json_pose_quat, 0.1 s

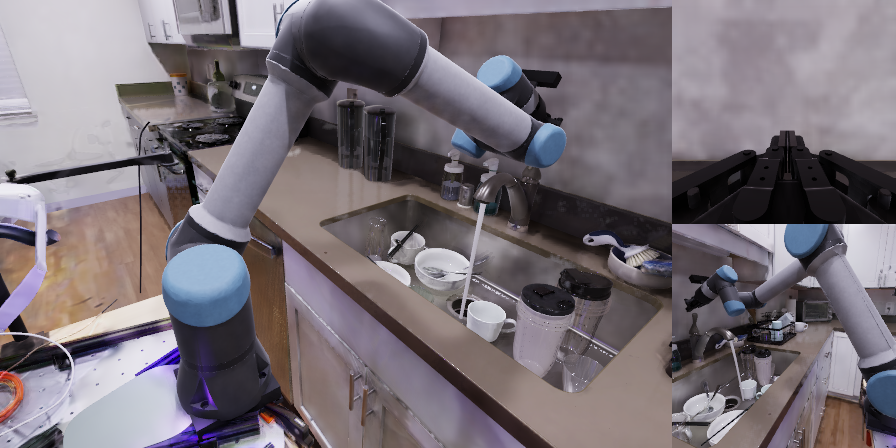R 866 -2 270, 86 0 -51, 0 -100 0, 1. Camera -96 -461 482, 51 73 -45, 82 -58 0
{"arm": {"position": [0.866, -0.002, 0.270], "rotation": [0.000, -0.868, 0.001, -0.497], "gripper": 0.001}}

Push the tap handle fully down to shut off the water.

{"arm": {"position": [0.851, 0.000, 0.253], "rotation": [0.001, -0.868, 0.002, -0.496], "gripper": 0.000}}
